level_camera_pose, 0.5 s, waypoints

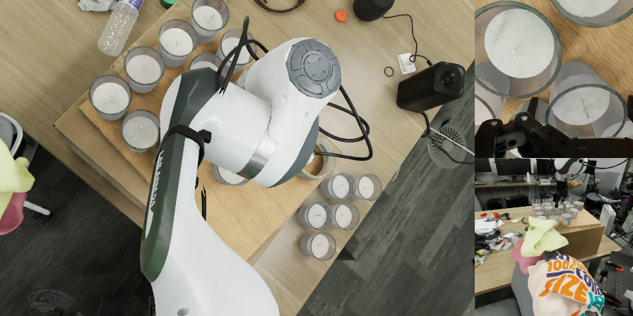R 200 783 193, 0 99 11, -100 -1 2, 80. Camera 1114, 25 96 12, 97 -26 0
R550696298500599511400499502080

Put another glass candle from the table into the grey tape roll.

R557680291500599510400500502080
